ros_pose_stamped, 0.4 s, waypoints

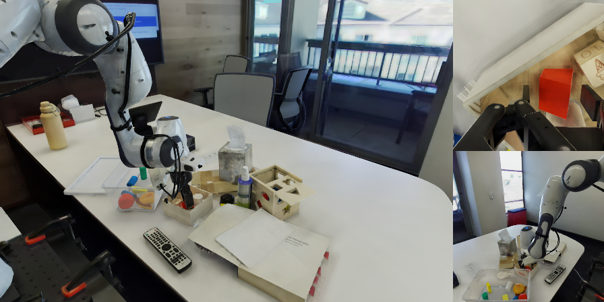R 590 45 26, 7 -8 -99, 48 88 -4, 59. Camera 41 -599 649, 69 58 -43, 64 -77 -1
pose: {position: {x: 0.5899, y: 0.0453, z: 0.0258}, orientation: {x: 0.247, y: 0.967, z: -0.032, w: 0.045}}
gripper: {position: 0.0587}

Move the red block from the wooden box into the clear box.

pose: {position: {x: 0.5911, y: 0.0443, z: 0.0250}, orientation: {x: 0.244, y: 0.968, z: -0.032, w: 0.047}}
gripper: {position: 0.0581}
